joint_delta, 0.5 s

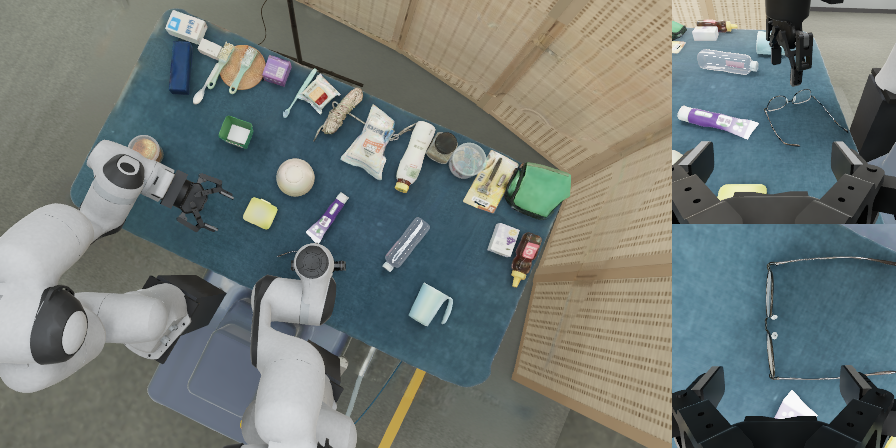R joints 18 -11 7 -162 2 151 129, 335 -100 116, -1 -1 -100, -48 88 0, 85. L joints 27 -12 -3 -158 -59 103 103, 333 185 207, 7 -88 -47, -100 -8 0, 85. Camera 341 -152 1405, 9 5 -99, 49 -87 0

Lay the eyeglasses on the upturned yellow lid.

R445578562518263552701447 L500502500502500500500447
